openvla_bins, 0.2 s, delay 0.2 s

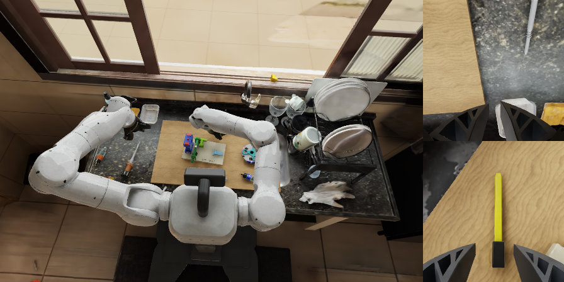R 38 -43 1329, 36 25 90, 46 79 -40, 35. L -341 -56 1156, 5 21 98, -99 -14 8, 20. Camera 1209, 1 -47 -88

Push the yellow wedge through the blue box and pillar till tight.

129 129 130 128 128 128 98 128 128 128 128 128 128 56
